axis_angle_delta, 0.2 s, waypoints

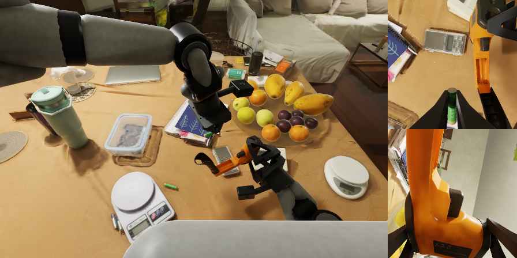R 406 -100 155, 87 49 1, -13 21 97, 72. L 418 4 230, 15 -29 -95, -91 -40 -2, 9. Base. Camera 63 59 591, 70 1 -71, 1 -100 0

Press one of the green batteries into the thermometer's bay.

right position: 0.1 0.0 0.1; rotation: -0.82 -0.49 0.28 0.5; gripper: 3.2
left position: -1.0 -2.1 -1.6; rotation: -0.39 0.02 0.92 4.6; gripper: 0.0
base: 0.0 0.0 0.0
